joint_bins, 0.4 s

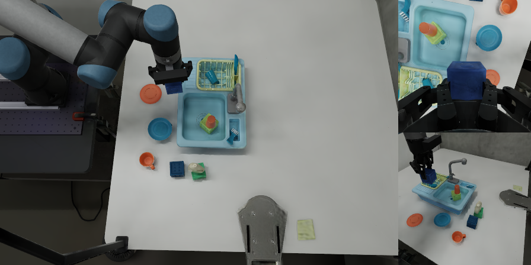R joints -200 -84 115 -121 -90 61, 500 -34 292, 0 0 -100, -99 -17 0, 42. Camera 594 -456 1095, -1 29 -96, 100 2 0

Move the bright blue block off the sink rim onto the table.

89 156 129 99 128 184 6
